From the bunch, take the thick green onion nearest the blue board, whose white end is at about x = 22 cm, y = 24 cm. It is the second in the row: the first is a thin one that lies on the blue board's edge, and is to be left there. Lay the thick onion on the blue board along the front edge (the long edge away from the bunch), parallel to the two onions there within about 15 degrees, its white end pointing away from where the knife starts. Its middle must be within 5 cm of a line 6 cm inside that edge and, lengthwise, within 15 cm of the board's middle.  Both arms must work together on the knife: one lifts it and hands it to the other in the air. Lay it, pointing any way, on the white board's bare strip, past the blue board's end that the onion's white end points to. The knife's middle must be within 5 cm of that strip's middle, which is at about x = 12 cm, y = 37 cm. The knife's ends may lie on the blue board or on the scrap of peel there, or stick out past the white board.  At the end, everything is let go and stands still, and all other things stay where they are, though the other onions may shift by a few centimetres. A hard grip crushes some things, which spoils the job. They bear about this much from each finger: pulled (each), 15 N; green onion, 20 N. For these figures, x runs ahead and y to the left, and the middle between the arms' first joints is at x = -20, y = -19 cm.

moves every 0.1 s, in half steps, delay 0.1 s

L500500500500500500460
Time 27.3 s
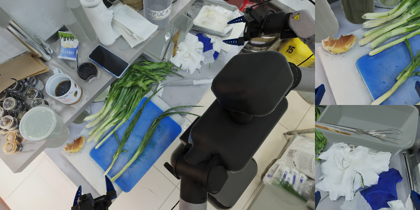C576 R583695389423558525530498596102e670661315 L433699213469557576593503536103e518673162

L500502503500500500460
L500502503500500500460
L501502502500500500460e505484496
L501500502500500500470e505484496
L503504500499500498486
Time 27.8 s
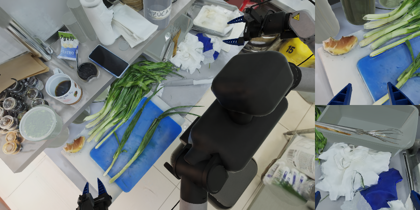C576 R583695389423558525530498596102e670661315 L432699214468557576593503537029e518672162

hold
hold
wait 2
L501504504500502500500e496502501
L500514518500508500500e487508503
L500530538499514498500e474518509
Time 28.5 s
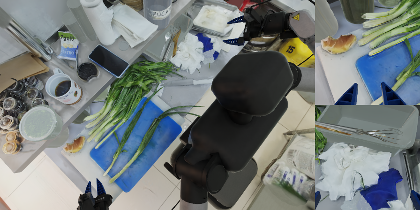C576 R583695389423558525530498596102e670661315 L433700215469557576594503535027e518672162

L500544557499520498500e463528515
L503554577497526500500e452534521
L506558593497532500500e442536527
L512560606495540504500e433534534
L515558614492544506500e426532542
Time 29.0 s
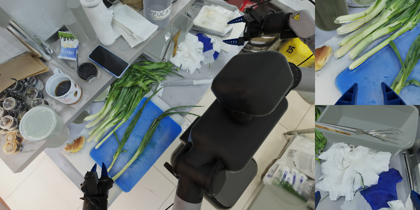C576 R583695389423558525530498596102e670661315 L434713233487560579599504513027e506678167

L519556616489546509500e424526549
L522548613487548513500e422518556
L525544606484550515500e421510559
L521538596482552520500e422500563
L516532583481552524500e428490564
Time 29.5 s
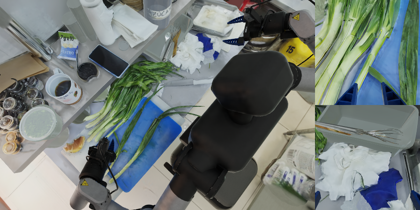C576 R583695389423558525530498596102e670661315 L440727261514570571594513469027e488683180

L509526568477548526500e436482560
L502520553477544529500e443474557
L494514541479540528500e452470552
L487508529479536528500e458468547
L480502516480530526500e466468541
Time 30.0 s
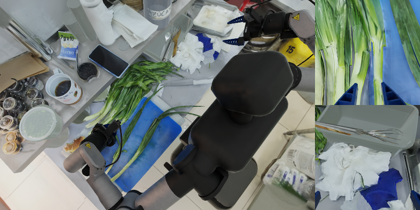C576 R583695389423558525530498596102e670661315 L441733275519586548569523431027e473678194

L478498510482524522500e474470534
L478498505484520518500e479472528
L481496502489514514500e487478519
L487496500495506509500e492488509
L494498499e497496503
